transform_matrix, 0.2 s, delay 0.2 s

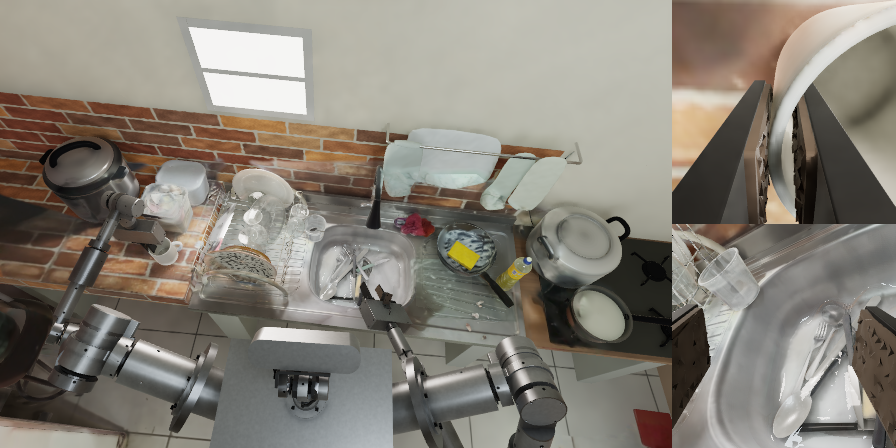R 351 -157 137, 87 35 -35, 12 -84 -53, 56. L 444 605 138, 1 1 -100, -4 -100 -1, 7. Camera -124 -40 1328, 51 1 -86, 6 -100 3
right matrix: 0.480 0.119 0.869 0.351 -0.422 -0.837 0.347 -0.157 0.769 -0.533 -0.352 0.137; gripper: 0.056
left matrix: 0.999 -0.039 0.013 0.444 -0.039 -0.999 0.006 0.605 0.012 -0.006 -1.000 0.138; gripper: 0.007

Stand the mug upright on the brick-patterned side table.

left matrix: 0.999 -0.041 0.009 0.444 -0.041 -0.999 0.004 0.605 0.009 -0.005 -1.000 0.135; gripper: 0.000
